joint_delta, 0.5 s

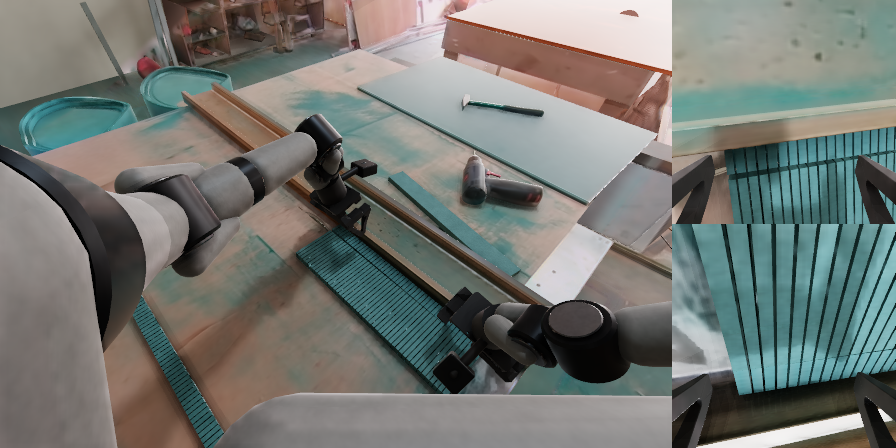R joints -59 65 -107 -126 -46 35 -41, 328 -180 35, 31 -5 -95, 71 68 19, 89. L joints -46 11 -45 -66 16 62 -43, 582 32 60, 5 -35 -93, -78 -60 19, 88. Torso joints 678. Base. Camera 66 58 585, 70 0 -72, 1 -100 1

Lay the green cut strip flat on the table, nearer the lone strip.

R513490500512498504506500 L520490506524485481493502 B500500505
